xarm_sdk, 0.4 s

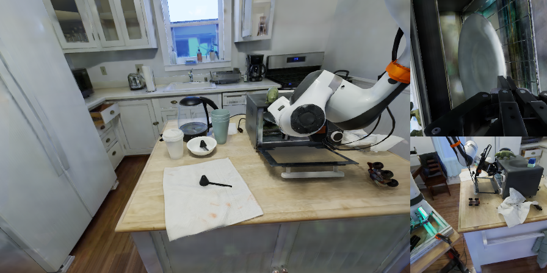R 616 -183 116, 49 -76 -43, -24 36 -90, 3. Camera 316 473 417, 71 -53 -46, -63 -77 -7
arm.set_servo_cartesian([616.4, -182.9, 116.0, -115.5, -0.6, -146.9])
arm.set_gripper_position(28)

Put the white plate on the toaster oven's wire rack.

arm.set_servo_cartesian([615.0, -181.0, 116.3, -115.5, -0.6, -146.9])
arm.set_gripper_position(0)
